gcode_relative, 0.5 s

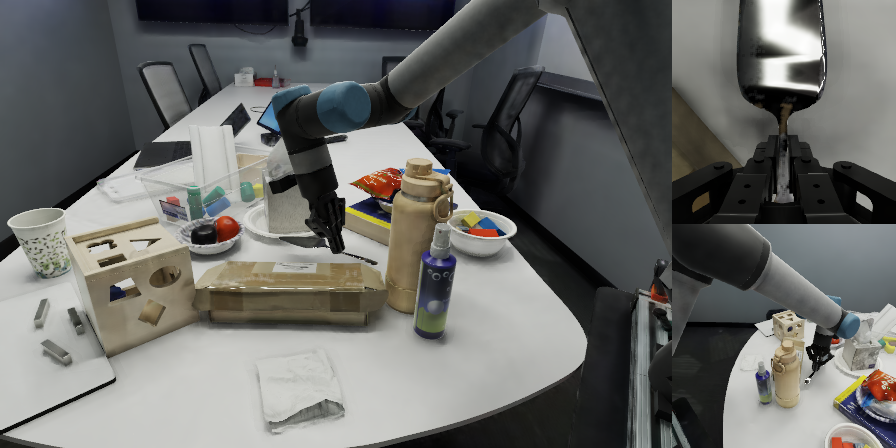R 591 -37 57, -34 -5 -94, 14 -99 0, 7. Camera 192 551 437, 51 -75 -43, -82 -57 2

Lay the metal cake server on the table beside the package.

G91 G1 X-2.0 Y-0.3 Z-15.7 A0.0 B0.0 C0.0 S0.1
